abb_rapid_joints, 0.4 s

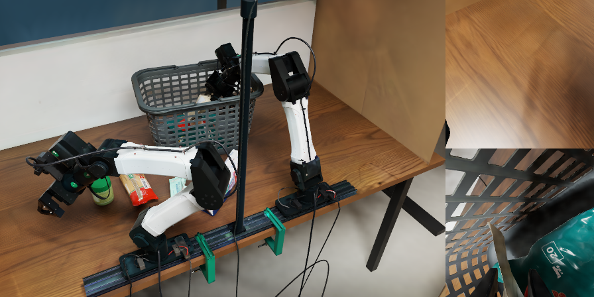R joints 7 112 92 -30 -14 62, 512 -143 181, 59 30 -75, -54 -55 -64, 20. L joints 52 45 41 -37 1 0, 166 460 217, 48 58 -65, 77 -64 0, 109. Camera -694 388 949, 71 -35 -61, -44 -90 0
T_ROB_R: MoveAbsJ [7.1,112.2,91.8,-30.0,-13.6,62.1], vmax, fine, tool0;
T_ROB_R: g_MoveTo 20.3;
T_ROB_L: MoveAbsJ [51.6,45.3,40.8,-36.6,1.1,0.1], vmax, fine, tool0;
T_ROB_L: g_MoveTo 109.2;

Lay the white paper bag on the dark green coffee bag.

T_ROB_R: MoveAbsJ [7.1,112.2,91.8,-30.0,-13.6,62.4], vmax, fine, tool0;
T_ROB_R: g_MoveTo 72.7;
T_ROB_L: g_MoveTo 109.5;
